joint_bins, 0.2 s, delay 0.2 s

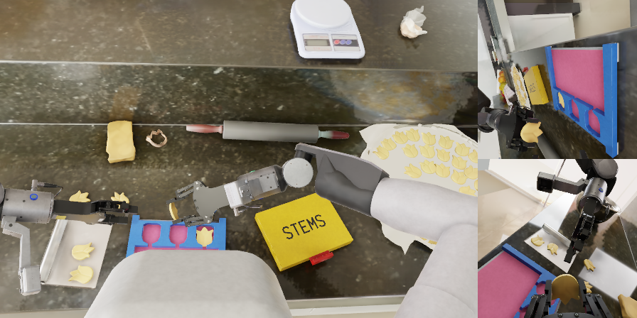R joints 90 44 -116 -93 53 -34 36, 362 50 119, -17 94 -29, 85 29 43, 34. L joints -90 78 111 -101 52 -51 25, 358 153 109, 10 -90 -42, 13 43 -89, 56. Camera -7 11 846, 56 -11 -82, -6 -99 9

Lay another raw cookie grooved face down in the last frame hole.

132 119 135 133 115 139 145 120 116 132 128 119 96 124 71 208
